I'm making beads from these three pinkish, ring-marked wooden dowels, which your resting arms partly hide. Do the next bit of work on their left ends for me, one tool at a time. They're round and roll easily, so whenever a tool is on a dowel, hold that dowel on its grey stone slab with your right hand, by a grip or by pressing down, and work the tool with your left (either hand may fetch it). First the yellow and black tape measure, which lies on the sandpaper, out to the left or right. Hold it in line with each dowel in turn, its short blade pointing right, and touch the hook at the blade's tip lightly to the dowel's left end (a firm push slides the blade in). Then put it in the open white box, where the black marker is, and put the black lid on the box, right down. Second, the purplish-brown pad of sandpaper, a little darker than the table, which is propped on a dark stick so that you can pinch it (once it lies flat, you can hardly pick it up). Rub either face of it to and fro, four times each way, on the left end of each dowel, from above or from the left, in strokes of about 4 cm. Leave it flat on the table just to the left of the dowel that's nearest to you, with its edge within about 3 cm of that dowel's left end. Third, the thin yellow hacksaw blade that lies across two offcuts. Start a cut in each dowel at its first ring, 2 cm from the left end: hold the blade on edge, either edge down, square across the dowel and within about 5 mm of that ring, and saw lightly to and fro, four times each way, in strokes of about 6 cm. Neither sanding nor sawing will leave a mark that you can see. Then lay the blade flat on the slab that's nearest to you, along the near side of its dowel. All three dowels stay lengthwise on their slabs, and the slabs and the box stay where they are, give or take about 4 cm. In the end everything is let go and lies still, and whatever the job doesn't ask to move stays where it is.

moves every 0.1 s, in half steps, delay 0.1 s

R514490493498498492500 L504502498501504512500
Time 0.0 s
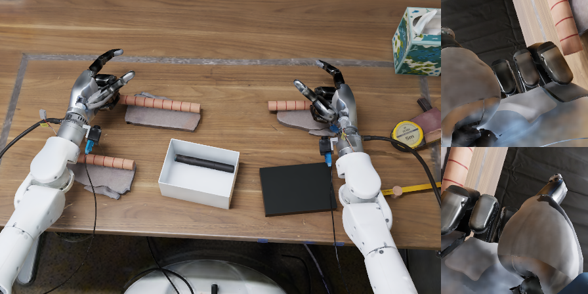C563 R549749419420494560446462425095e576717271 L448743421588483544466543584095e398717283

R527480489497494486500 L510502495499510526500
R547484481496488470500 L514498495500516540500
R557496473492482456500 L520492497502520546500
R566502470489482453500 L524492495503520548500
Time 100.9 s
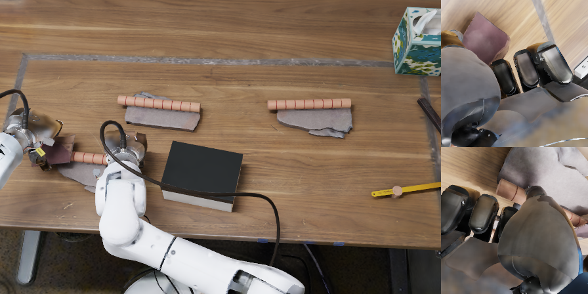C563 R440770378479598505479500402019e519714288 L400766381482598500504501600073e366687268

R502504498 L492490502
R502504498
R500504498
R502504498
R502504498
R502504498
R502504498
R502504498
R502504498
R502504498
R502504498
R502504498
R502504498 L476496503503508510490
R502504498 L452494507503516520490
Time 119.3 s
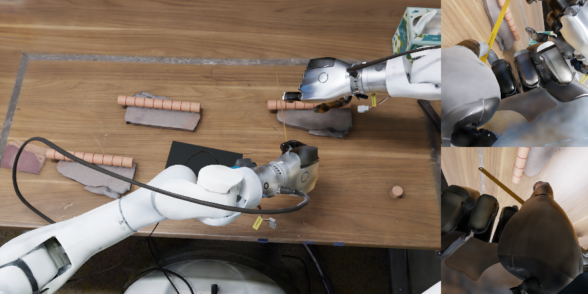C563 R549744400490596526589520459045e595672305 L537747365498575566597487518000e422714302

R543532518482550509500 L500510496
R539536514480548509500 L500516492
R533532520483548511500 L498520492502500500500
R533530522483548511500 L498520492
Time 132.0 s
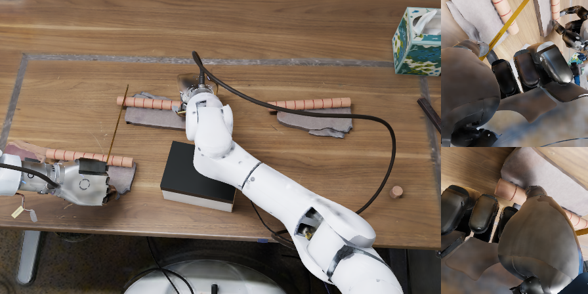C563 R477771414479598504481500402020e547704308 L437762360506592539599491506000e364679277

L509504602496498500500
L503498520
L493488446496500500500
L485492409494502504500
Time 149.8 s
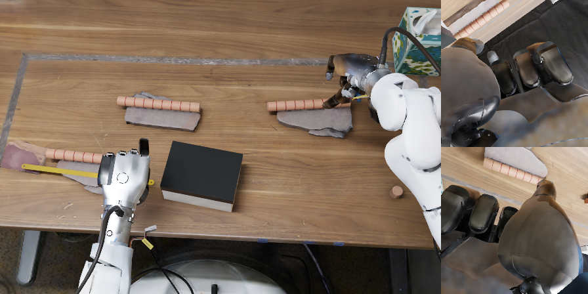C563 R558732398480598504480500402057e598697276 L460744368504568573487428568013e423719220

hold
hold
hold
hold
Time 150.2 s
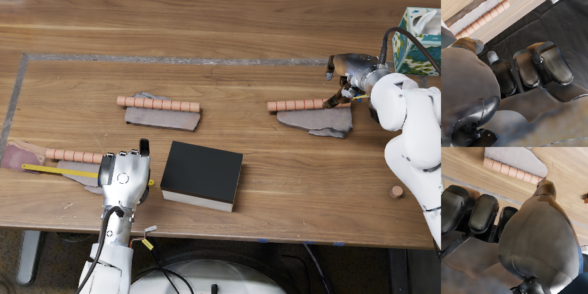C563 R558732398480598504480500402057e598697276 L461744368504569573487428569013e423719220

hold
hold
hold
hold
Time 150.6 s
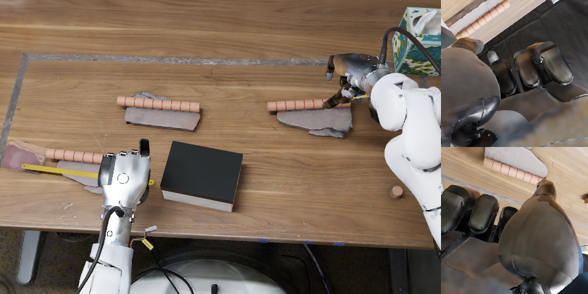C563 R558732398480598504480500402057e598697276 L461744368504569573487428569013e423719220

done
